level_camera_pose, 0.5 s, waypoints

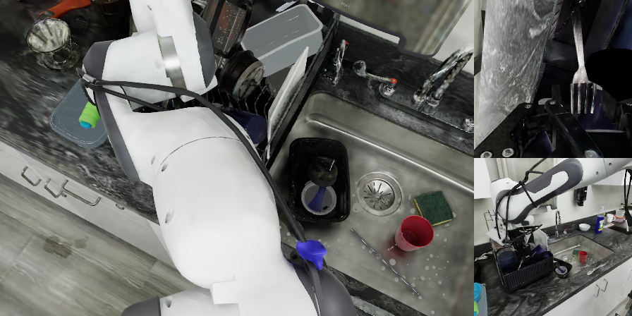R -85 821 445, 8 99 -10, 24 7 97, 43. Camera 1000, 0 92 40, 100 0 0
R479705361508599490524507597043

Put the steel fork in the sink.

R479707362508599492524506597000
